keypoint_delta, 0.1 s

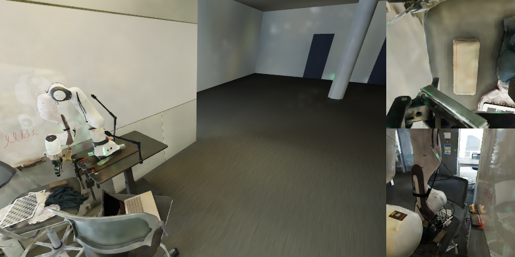R -1104 971 1185, -16 99 5, 43 11 -90, 88. Camera 1074, 0 43 90, 100 0 0

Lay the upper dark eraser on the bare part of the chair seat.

done
